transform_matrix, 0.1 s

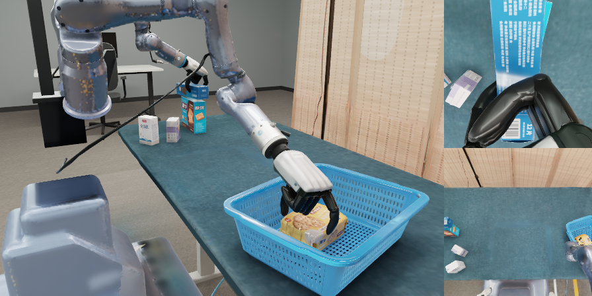R 363 -478 56, 25 9 -97, 33 -94 0, 93, tips -26 75 134, -32 153 135, -34 78 85, -46 79 69, -62 78 62. L 468 465 176, 1 -3 -100, 99 17 0, 41, tips 21 93 118, 39 128 133, 37 79 83, 48 81 66, 63 82 57. Camera -45 -1007 414, 38 87 -30, 92 -40 0
right matrix: 0.912 0.329 0.246 0.363 0.317 -0.944 0.088 -0.478 0.261 -0.002 -0.965 0.056; gripper: 0.093; thumb: -0.026 0.075 0.134; index: -0.032 0.153 0.135; middle: -0.034 0.078 0.085; ring: -0.046 0.079 0.069; little: -0.062 0.078 0.062
left matrix: -0.171 0.985 0.006 0.468 0.985 0.171 -0.034 0.465 -0.035 0.000 -0.999 0.176; gripper: 0.041; thumb: 0.021 0.093 0.118; index: 0.039 0.128 0.133; middle: 0.037 0.079 0.083; ring: 0.048 0.081 0.066; little: 0.063 0.082 0.057

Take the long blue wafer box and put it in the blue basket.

right matrix: 0.895 0.364 0.258 0.366 0.335 -0.930 0.149 -0.469 0.294 -0.047 -0.955 0.104; gripper: 0.099; index: -0.032 0.152 0.135
left matrix: -0.189 0.982 -0.005 0.460 0.967 0.185 -0.174 0.432 -0.170 -0.038 -0.985 0.207; gripper: 0.000
